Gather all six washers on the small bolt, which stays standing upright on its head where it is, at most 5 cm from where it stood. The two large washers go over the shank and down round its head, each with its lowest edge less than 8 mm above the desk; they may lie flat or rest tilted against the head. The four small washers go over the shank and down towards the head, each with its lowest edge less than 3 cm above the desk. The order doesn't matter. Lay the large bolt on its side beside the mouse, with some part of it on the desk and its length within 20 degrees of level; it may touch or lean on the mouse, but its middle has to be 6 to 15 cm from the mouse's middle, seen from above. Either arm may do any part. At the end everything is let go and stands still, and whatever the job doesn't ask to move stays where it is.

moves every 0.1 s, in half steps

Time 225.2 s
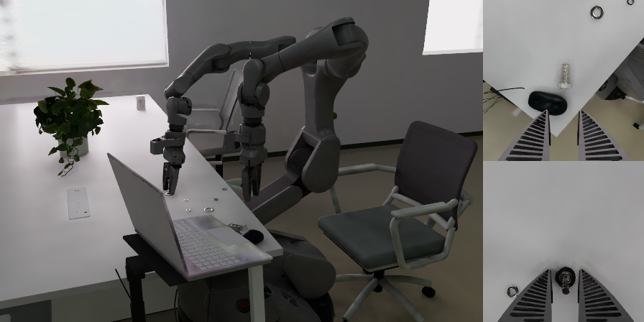C520 R429701710485598491443499582044e479589781 L509669624500600500549500587046e572532625

hold
hold
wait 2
R500484500
R500466500
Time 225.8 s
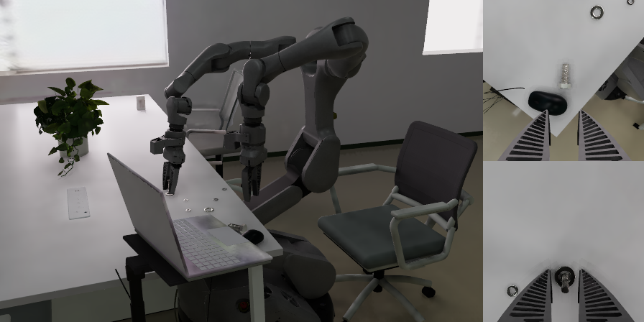C520 R429700710485599491443499582044e479587782 L509669624500600500549500587046e572532625

R499436497
R498416495
R504426489
R514446484498498499500
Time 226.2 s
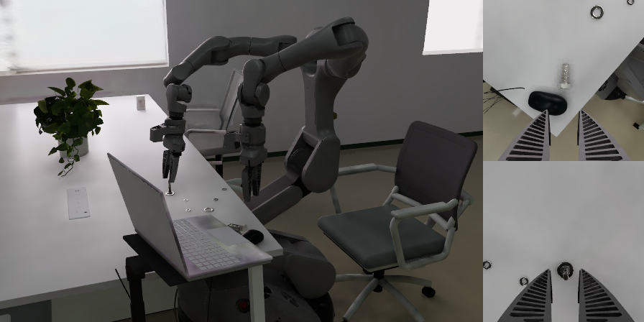C520 R430687710486599491443499582044e478581783 L509669624500600500549500587046e572532625

R545480463499492497500
R568502448501488496500
R593518427501486496500
R607526418503484497500
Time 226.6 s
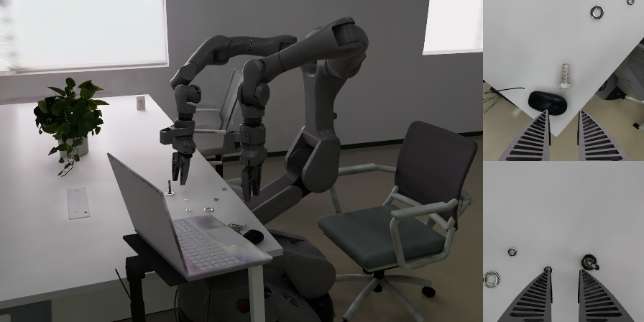C520 R444688700488599492437499577044e478581778 L509669624500600500549500587046e572532625

R614530414504484495500
R617532413502484494500
R606530420502486494500
R596526429502486494500
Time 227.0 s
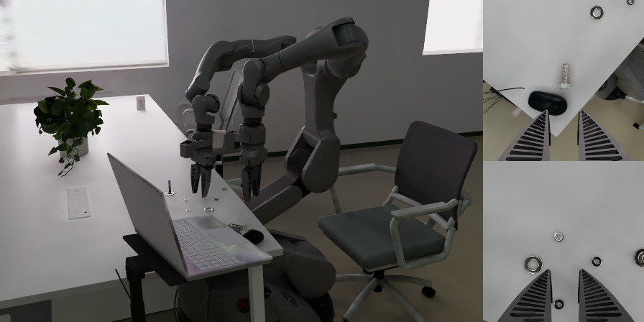C520 R464694685492599493429499570044e482585766 L509669624500600500549500587046e572532625

R573518446501490496500
R557514461501492496500
R534508476
R525504484e507488481
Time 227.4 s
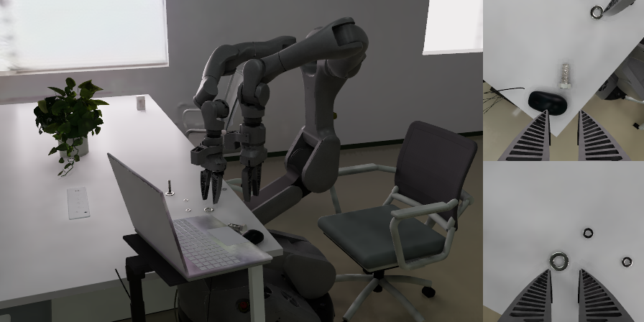C520 R473697679494600494426499567044e486587759 L509669624500600500549500587046e572532625

R512500490e503484491
R500492489
R498494493
R499496496
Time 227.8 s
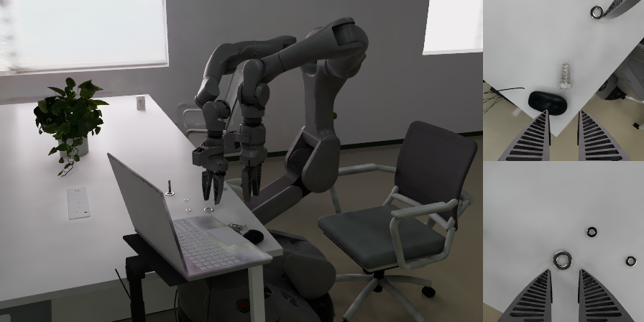C520 R474697678494600494425499567044e486586758 L509669624500600500549500587046e572532625

R501498496
R501498496
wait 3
R492506486
R482512472
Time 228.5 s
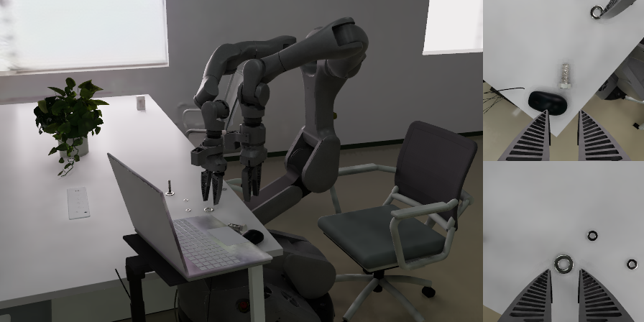C520 R473697675494600493426500568044e487586756 L509669624500600500549500587046e572532625

R484524473
R490530479
R499528491
R504522499
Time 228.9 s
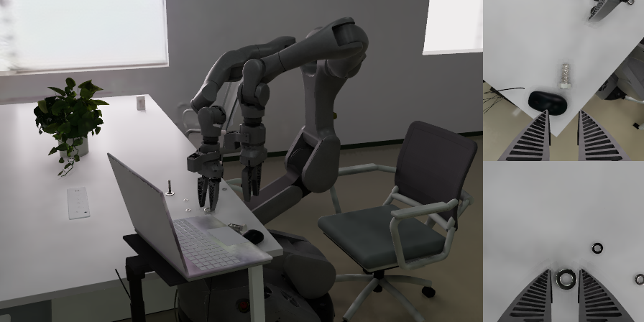C520 R471701671494600493426500567044e492592750 L509669624500600500549500587046e572532625

R502514505
R502508507
R501504504
R499502504
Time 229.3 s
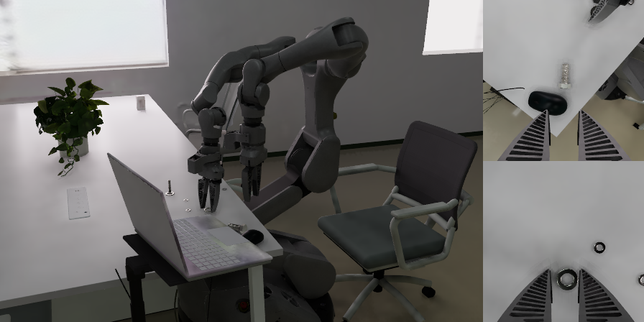C520 R471702671494600493426500567044e493592749 L509669624500600500549500587046e572532625

R499502504
R501504504
R501502504
hold
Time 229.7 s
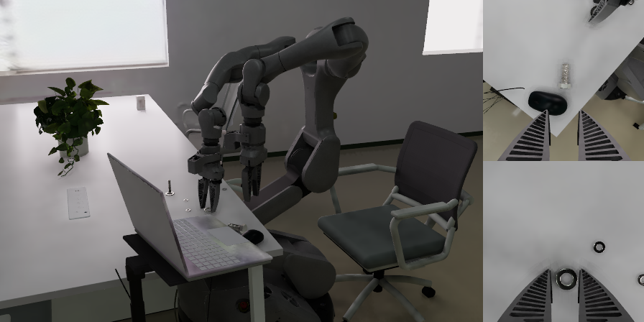C520 R471703672494600494426500567044e493593749 L509669624500600500549500587046e572532625

hold
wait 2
R497502501
R497504501
R497504501
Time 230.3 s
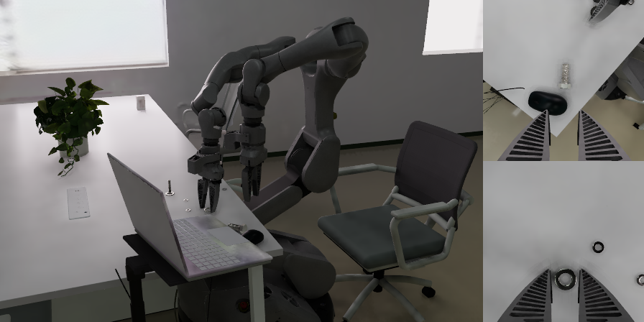C520 R470703672494600494426500567044e493593749 L509669624500600500549500587046e572532625

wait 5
R502502501
hold
hold
hold
hold
R500500500500500500486
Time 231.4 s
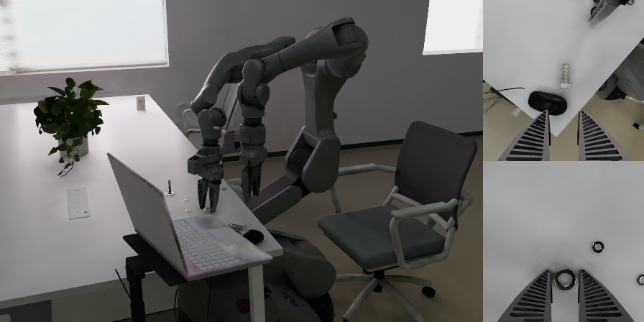C520 R470703672494600494426500567041e493593749 L509669624500600500549500587046e572532625

R500500500500500500486
R500500500500500500492
hold
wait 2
R497486501
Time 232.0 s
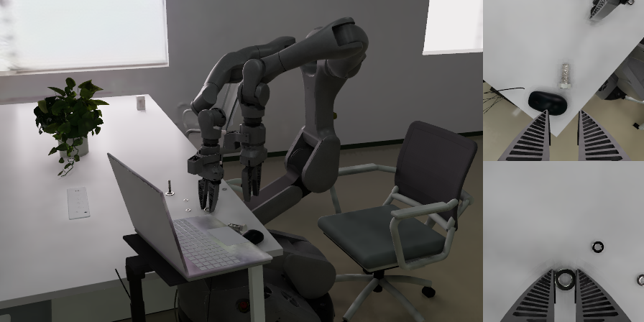C520 R470703673494600494426500567033e492592750 L509669624500600500549500587046e572532625

R496472505
R486460514
R475458521
R466462530497506501500
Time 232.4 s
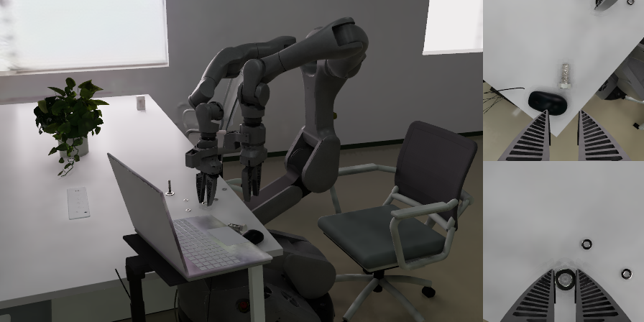C520 R468697677494600494426499567033e488588754 L509669624500600500549500587046e572532625

R464466536497512503500
R444462554494516504500
R430458570494516504500
R416454584496518505500
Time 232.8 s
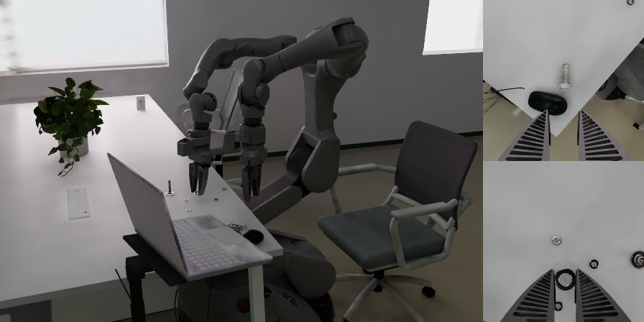C520 R458691688492599492432500573033e481581768 L509669624500600500549500587046e572532625

R413454587495518507500
R413458587495518507500
R412466589495516507500
R425478577496514505500
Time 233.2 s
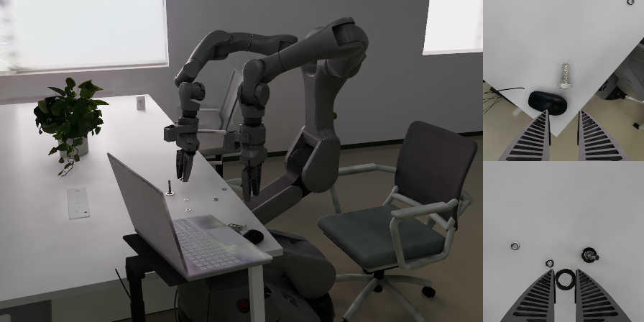C520 R443685705487599491440499580033e477575784 L509669624500600500549500587046e572532625

R438488565497510503500
R456498544497506501500
R472504530
R486508514
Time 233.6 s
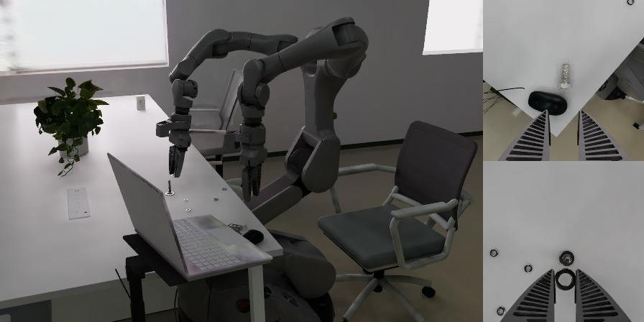C520 R435685713486598490443500582033e477575790 L509669624500600500549500587046e572532625

R495510507
R499506502
hold
hold
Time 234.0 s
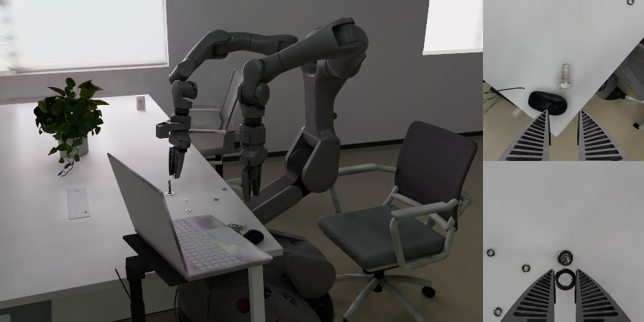C520 R435686714486599491443500582033e477576790 L509669624500600500549500587046e572532625

hold
R488500493
R478500485
R473504480
R473506475
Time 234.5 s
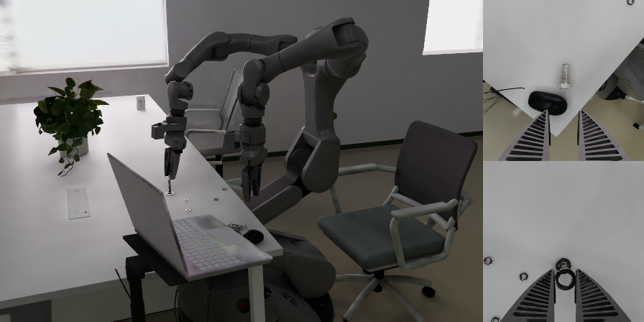C520 R430687712486598491443499582033e477578786 L509669624500600500549500587046e572532625

R485518484
R495530490
R502538494
R501538496
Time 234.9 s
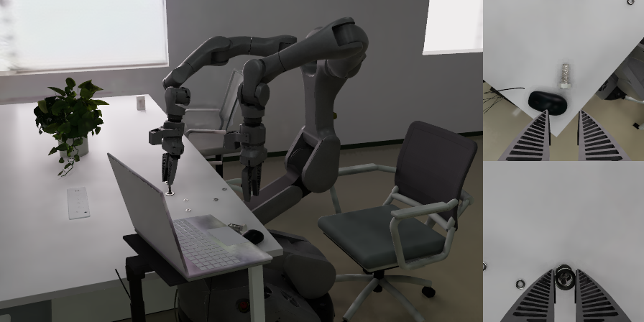C520 R428692710486599491443500582033e478582782 L509669624500600500549500587046e572532625

R501538498
R501538498
R501530498
R499524497e504524499
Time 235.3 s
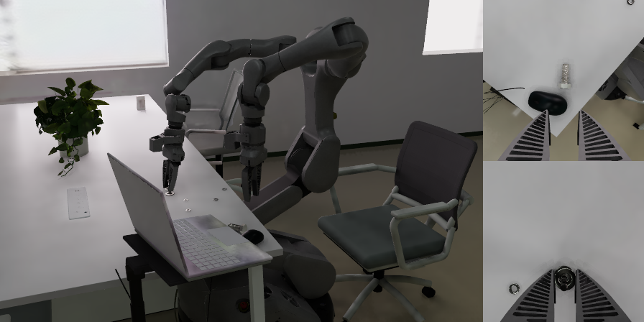C520 R428699710486599491443500582033e478585781 L509669624500600500549500587046e572532625

R499516497e503520499
R504514499
R502506501
hold
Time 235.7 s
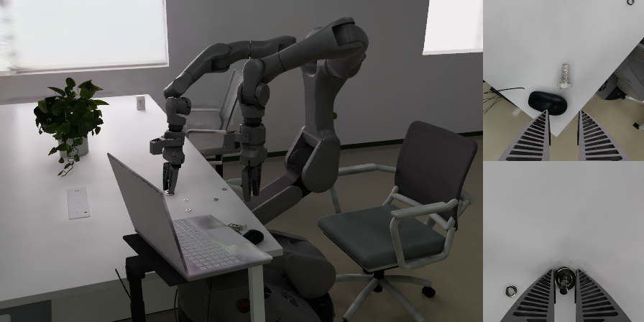C520 R429701710486599491443500582033e479588781 L509669624500600500549500587046e572532625

R499498497
R497496497
R499496497
R501498498
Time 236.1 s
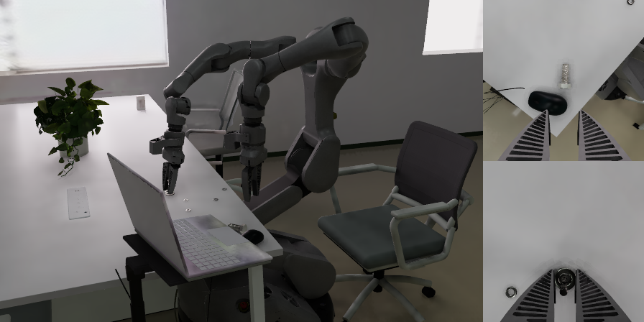C520 R429701710486599491443500582033e479588781 L509669624500600500549500587046e572532625

hold
hold
hold
R498500499500502500513
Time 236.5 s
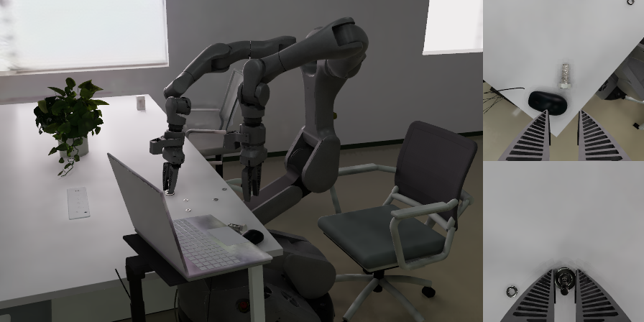C520 R428701710486599491443499582034e479588781 L509669624500600500549500587046e572532625

R498500499500502500513
R501500498498500499509
R503500497
hold
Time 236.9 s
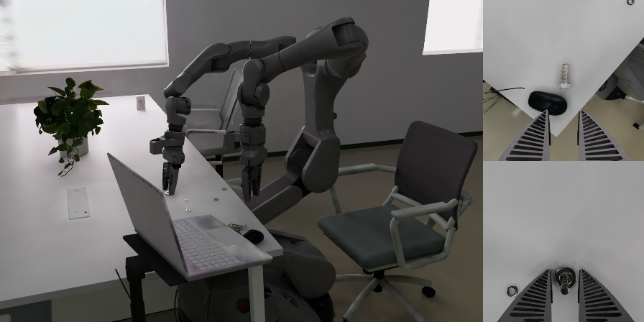C520 R429701710486599490443500582044e479588781 L509669624500600500549500587046e572532625

hold
hold
R498486499
R498472499
R500446500
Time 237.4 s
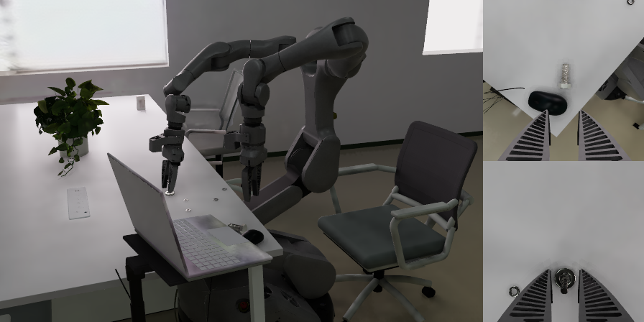C520 R428697710485598490443500582044e478586781 L509669624500600500549500587046e572532625

R504428501
R505428498
R508440495
R533460474504496495500
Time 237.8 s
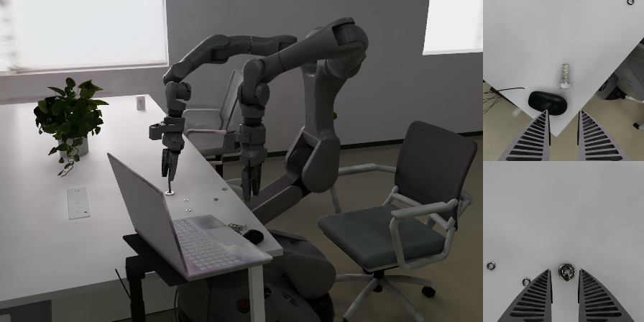C520 R430685708486599490443500582044e478580782 L509669624500600500549500587046e572532625

R553474455507492492500e508500450
R569504440507488492500e515518431
R580534440508488490500
R569562451506490489500
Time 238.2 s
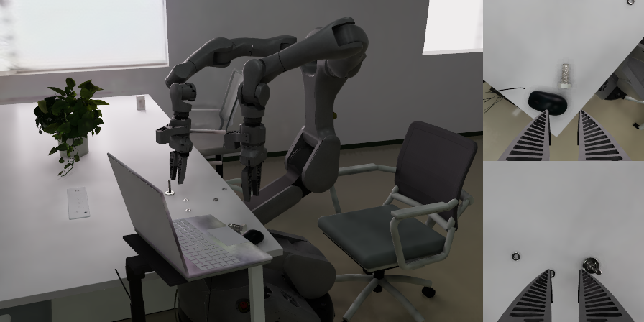C520 R441687698491599494438499579044e480583771 L509669624500600500549500587046e572532625

R552580462505492491500
R532576482504494495500
R526562493
R515542501
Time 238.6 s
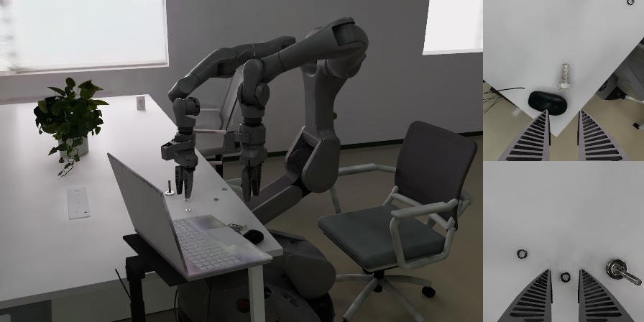C520 R446699693494600495436500577044e485591762 L509669624500600500549500587046e572532625

R506530502
R501520503
R501514503
R503508503
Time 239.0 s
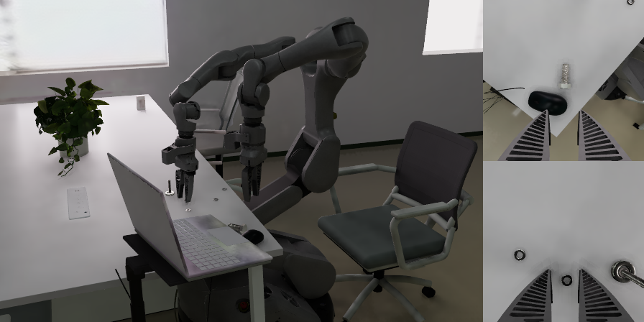C520 R446702693494600495436500577044e486593761 L509669624500600500549500587046e572532625

R503506503
R502504505
R501504504
R501504504
R501504504
hold
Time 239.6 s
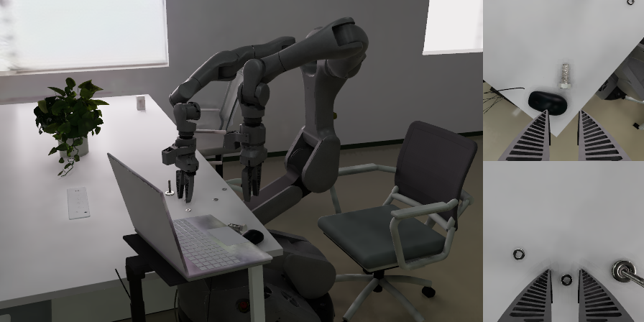C520 R447702693494600495436500577044e486593761 L509669624500600500549500587046e572532625

hold
hold
R501502503500500500480
R501504504500500500480
R499502504500502500490
